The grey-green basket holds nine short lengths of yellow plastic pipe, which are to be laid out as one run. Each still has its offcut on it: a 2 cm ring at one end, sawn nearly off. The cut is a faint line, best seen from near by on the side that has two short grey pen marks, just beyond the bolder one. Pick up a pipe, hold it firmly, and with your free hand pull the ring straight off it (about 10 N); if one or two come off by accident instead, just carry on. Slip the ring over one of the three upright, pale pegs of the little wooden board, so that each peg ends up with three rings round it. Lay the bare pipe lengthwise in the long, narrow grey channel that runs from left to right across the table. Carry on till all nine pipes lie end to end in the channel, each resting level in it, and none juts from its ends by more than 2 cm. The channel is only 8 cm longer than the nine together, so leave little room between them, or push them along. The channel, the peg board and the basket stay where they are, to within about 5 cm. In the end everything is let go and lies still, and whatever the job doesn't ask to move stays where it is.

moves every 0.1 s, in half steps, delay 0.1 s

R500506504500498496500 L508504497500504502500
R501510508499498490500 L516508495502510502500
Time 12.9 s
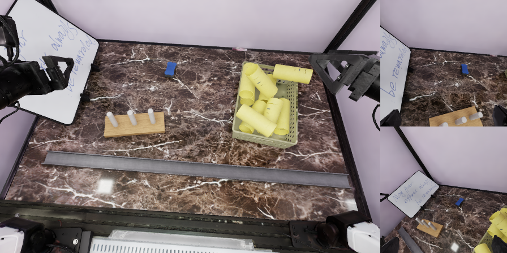C563 R565578328436518574573543553092 L423600341523542588596476487092

R501524520496494478500 L533518492502520504500
R504530528496492468500 L553524486504532506500
R507532536497488458500 L577520480511544507500
R507536536496484450500 L593516477515554507500
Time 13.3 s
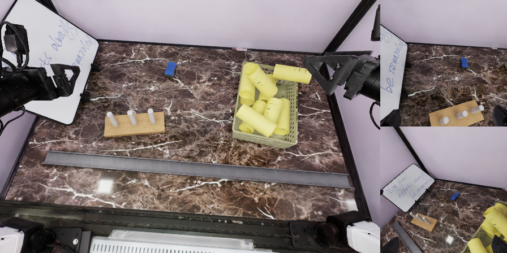C563 R565584333437529572577537552092 L427607340528546584595478480092

R504542534496480446500 L601514477519558507500
R508538527498480444500 L602510474521562507500
R510542529498480442500 L603512476521562507500
R514546531498482442500 L605516476519562507500
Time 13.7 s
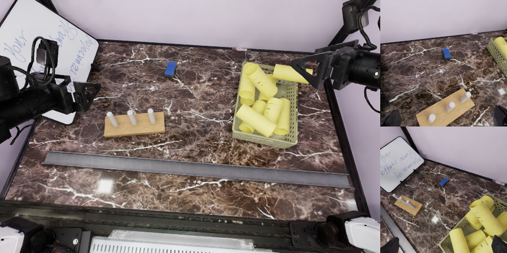C563 R566592340441548565579520557092 L439613336547545576588483455092

R514548533496482440500 L605522476519562507500
R515550535496482440500 L604526474517564507500
R513548535496482440500 L602524472517564507500
R510548531496480440500 L602522470516564505500
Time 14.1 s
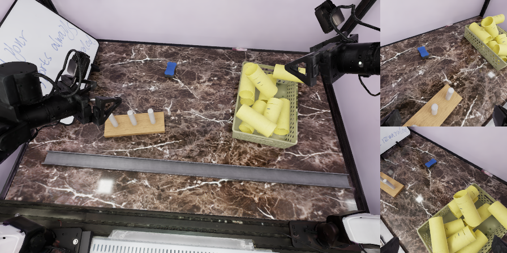C563 R568601347452565558578502562092 L452620334564546562573489433092

R512548531494482440500 L602524468516564505500
R514544533494482440500 L602522466518564505500
R515544535494482440493 L594518469518560503500
R516546533493482438493 L588508471518556501500
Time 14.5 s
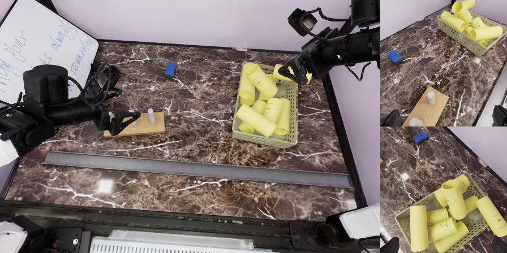C563 R569609354467579551571485569090 L465629331575549544553493416092

R516548533493482438492 L570490477518546499500
R518546533493482438500 L559476484518538495500
R519544535492482440494 L541462491516526493500
R521542535492484440500 L532460494513520491500
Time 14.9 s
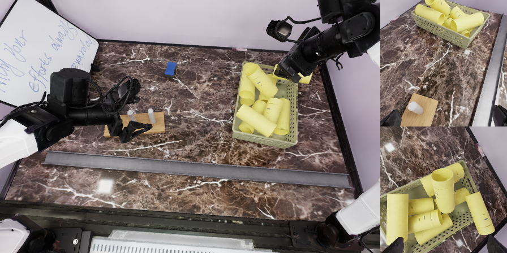C563 R570618361485588545559471576082 L472633329580550532539497408092

R520540533492484442494 L524462496511514491500
R520534527492486446500 L522466496509512491500
R519524519494486452500 L522466496507510491500
R517516515495490460500 L522466496507510491500
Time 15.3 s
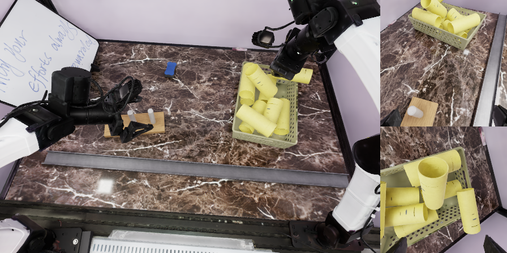C563 R571625367504591541545462581076 L473632328581549532537498407092

R517510509496490466500 L518470497507510491500
R513504509498492472500 L512480499506506494500
R511506507498494474500 L506492500
R508504505498494478500
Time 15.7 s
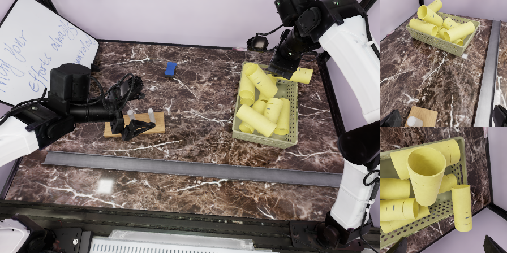C563 R573628369514591539537458583076 L475628328584545530533500406092

R506502506498494478495
R506504506496494478495
R506500504499494482500
R504498500497496486500
